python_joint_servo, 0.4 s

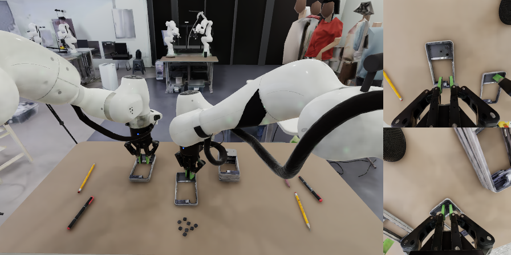R joints 26 38 12 -86 -9 124 78, 578 7 19, 0 0 -100, -58 -81 0, 9. L joints -9 23 -11 -103 7 127 -23, 617 196 60, 2 1 -100, 1 -100 -1, 18. Camera -104 -9 585, 89 1 -46, 1 -100 0
right.servo_j([0.461, 0.656, 0.202, -1.501, -0.150, 2.156, 1.354])
right.gripper.move(0.009)
left.servo_j([-0.159, 0.394, -0.187, -1.794, 0.118, 2.212, -0.404])
left.gripper.move(0.018)

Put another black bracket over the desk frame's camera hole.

right.servo_j([0.461, 0.661, 0.201, -1.498, -0.150, 2.158, 1.348])
right.gripper.move(0.024)
